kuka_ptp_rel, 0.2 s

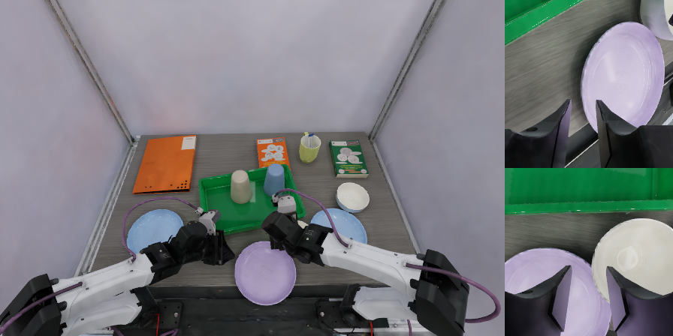R joints 55 71 45 -30 28 38, 212 -101 102, 67 14 -73, 18 -98 -2, 38. L joints -48 60 24 -4 5 -41, 163 65 76, 44 -63 -64, -31 -78 55, 23. Camera -126 -23 882, 62 1 -78, 0 -100 -2

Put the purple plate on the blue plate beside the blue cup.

R: GRIP(37.3)
L: PTP_REL {A1 0.06, A2 -0.29, A3 -0.40, A4 0.36, A5 0.14, A6 0.10}
L: GRIP(23.8)
